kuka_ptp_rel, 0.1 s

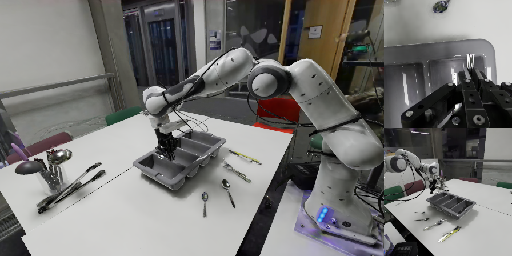R joints 16 40 -2 -77 9 101 16, 628 189 186, -30 5 -95, 9 100 2, 8. Camera 74 717 689, 56 -71 -42, -80 -60 -6

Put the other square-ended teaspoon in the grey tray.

PTP_REL {A1 -0.16, A2 1.00, A3 0.04, A4 1.76, A5 -0.19, A6 -1.08, A7 -0.74}
GRIP(0.0)
